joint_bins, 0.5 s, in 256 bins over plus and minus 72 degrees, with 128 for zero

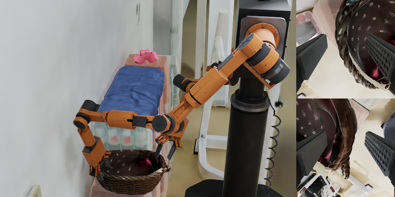R joints 120 -113 -134 -65 0 79 108, 348 130 111, 32 22 -92, -80 -46 -39, 56. L joints -132 -81 125 -47 -52 83 6, 564 292 123, -14 -37 -92, -32 -86 40, 56. Camera 154 1774 1264, 14 -87 -47, -99 -16 0

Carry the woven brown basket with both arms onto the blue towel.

132 129 123 138 133 121 132 53 130 125 128 133 129 123 130 55
